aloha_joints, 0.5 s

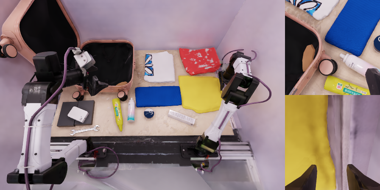R joints -27 137 119 -67 7 -24, 391 -542 39, 2 -15 -99, -6 -99 15, 33. L joints 0 60 82 -53 49 32, 251 187 362, 55 -76 -36, -83 -55 -11, 90. Camera -111 11 858, 48 0 -88, 0 -100 0
[-0.001, 1.047, 1.424, -0.931, 0.860, 0.553, 1.00, -0.467, 2.387, 2.084, -1.161, 0.129, -0.426, 0.37]

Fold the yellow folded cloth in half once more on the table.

[-0.001, 1.047, 1.424, -0.931, 0.860, 0.553, 1.00, -0.457, 2.409, 2.002, -1.103, 0.143, -0.455, 0.31]
